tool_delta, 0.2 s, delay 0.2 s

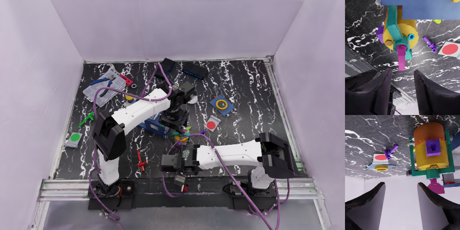R 68 844 322, 7 87 49, -95 -8 29, 47. L 28 811 403, 2 100 2, 42 -3 91, 31. Camera 962, -1 87 50, 100 1 0

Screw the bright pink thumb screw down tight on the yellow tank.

R531529519501497486501 L500500500500500500499
